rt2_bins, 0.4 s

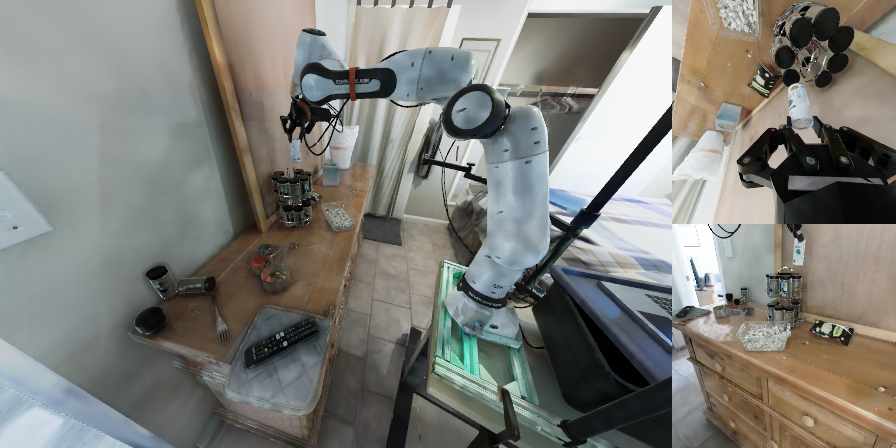R 788 -98 653, 42 -21 -88, 52 85 5, 40. Camera 234 598 801, 38 -75 -54, -88 -47 4

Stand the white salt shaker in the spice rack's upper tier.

0 139 136 123 122 126 131 255
